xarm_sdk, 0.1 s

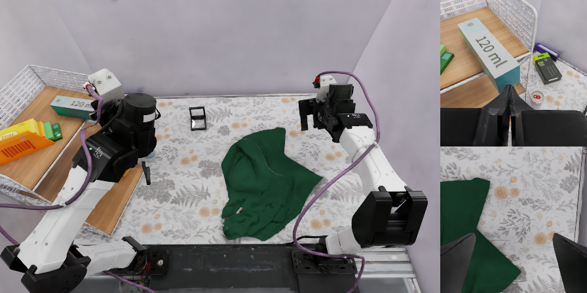R 428 -314 228, 78 -2 -63, 10 -98 14, 92. L 282 303 444, 71 70 -8, 70 -71 -4, 0. Camera -121 7 903, 55 2 -84, 0 -100 -3
right.set_servo_cartesian([428.4, -313.5, 228.0, 167.1, -49.8, 15.5])
right.set_gripper_position(846)
left.set_servo_cartesian([282.3, 303.1, 444.0, -151.9, -84.7, 16.5])
left.set_gripper_position(0)

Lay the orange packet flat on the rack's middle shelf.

right.set_servo_cartesian([428.5, -313.5, 228.1, 167.1, -49.8, 15.5])
left.set_servo_cartesian([287.0, 321.4, 443.5, -167.5, -85.7, 34.9])
